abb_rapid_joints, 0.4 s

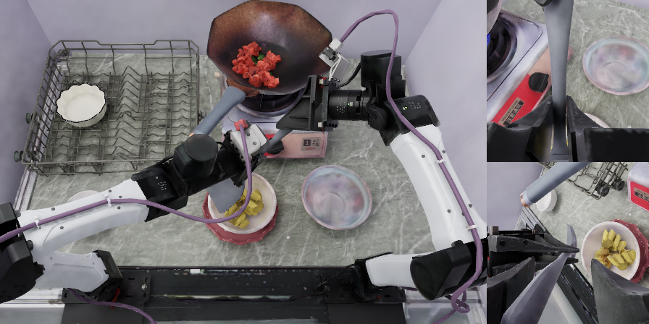R joints 14 76 82 -46 -47 20, 266 -98 321, 32 84 -43, 46 -54 -71, 57. L joints -57 72 51 8 -1 6, 230 -43 250, 54 -81 -22, -84 -53 -10, 13. Camera -179 23 956, 48 -4 -87, -1 -100 4
T_ROB_R: MoveAbsJ [14.3,76.2,82.2,-46.0,-47.2,20.3], vmax, fine, tool0;
T_ROB_R: g_MoveTo 57.5;
T_ROB_L: MoveAbsJ [-57.1,71.6,50.8,7.7,-1.0,5.6], vmax, fine, tool0;
T_ROB_L: g_MoveTo 12.9;

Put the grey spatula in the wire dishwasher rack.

T_ROB_R: MoveAbsJ [4.9,71.1,83.5,-60.7,-53.7,10.3], vmax, fine, tool0;
T_ROB_R: g_MoveTo 58.5;
T_ROB_L: MoveAbsJ [-57.8,69.5,51.5,4.3,-2.7,4.7], vmax, fine, tool0;
T_ROB_L: g_MoveTo 0.0;
